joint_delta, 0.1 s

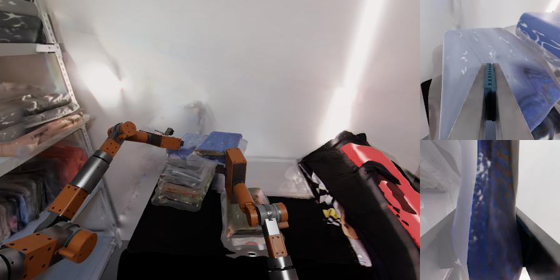R joints 128 -111 -96 -83 -18 33 -88, 697 -63 248, 99 14 0, 0 0 100, 38. L joints -149 -95 107 -59 -38 58 17, 832 131 243, 65 -61 -45, -63 -77 12, 0. Torso joints 33. Base. Camera 49 -3 632, 90 0 -43, 0 -100 0

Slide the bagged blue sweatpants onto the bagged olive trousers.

R499512485488481515529481 L497500502506501503497500 B500500500
